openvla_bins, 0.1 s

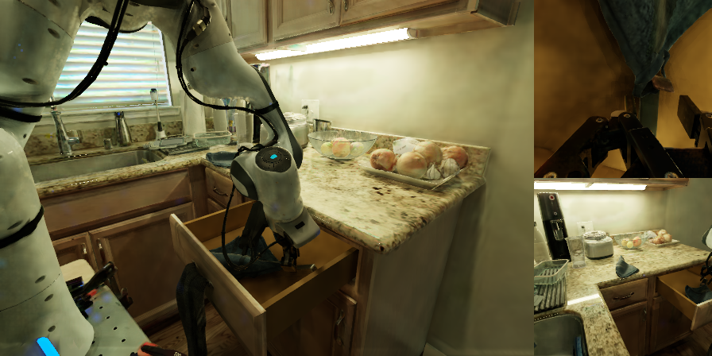R 75 225 699, 19 77 61, 23 -64 73, 44. Camera 318, -2 -94 -34

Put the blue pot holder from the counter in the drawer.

124 115 120 124 127 131 126
